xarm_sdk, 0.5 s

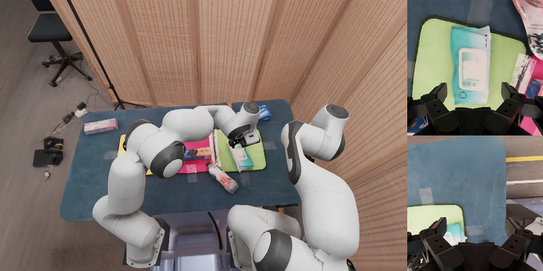R 295 -444 309, -1 0 -100, -100 -3 1, 85. L 437 -224 139, 1 -1 -100, -35 94 -1, 80. Camera -122 -37 1183, 50 1 -86, 3 -100 0
right.set_servo_cartesian([294.5, -443.6, 309.0, 179.5, -0.1, -88.5])
right.set_gripper_position(850)
left.set_servo_cartesian([436.6, -223.8, 139.5, -179.2, 0.1, -159.8])
left.set_gripper_position(799)

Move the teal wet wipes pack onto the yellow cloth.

right.set_servo_cartesian([294.5, -443.5, 309.3, 179.5, -0.1, -88.5])
left.set_servo_cartesian([439.8, -229.9, 132.3, -180.0, 0.0, -161.3])
left.set_gripper_position(800)
